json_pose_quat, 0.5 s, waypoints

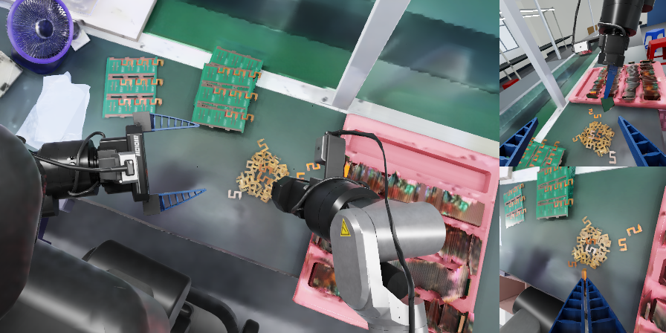R 297 -202 139, 20 47 -86, 31 -86 -40, 2. L 267 -46 221, 54 -83 -15, -82 -49 -29, 101. Camera 135 -205 871, 23 11 -97, 41 -91 0
{"right": {"position": [0.297, -0.202, 0.139], "rotation": [0.228, -0.956, -0.127, -0.136], "gripper": 0.002}, "left": {"position": [0.267, -0.046, 0.221], "rotation": [0.223, 0.607, -0.455, 0.613], "gripper": 0.101}}

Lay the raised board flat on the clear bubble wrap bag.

{"right": {"position": [0.290, -0.115, 0.208], "rotation": [0.453, -0.855, -0.185, -0.172], "gripper": 0.000}, "left": {"position": [0.267, -0.045, 0.220], "rotation": [0.223, 0.607, -0.455, 0.612]}}
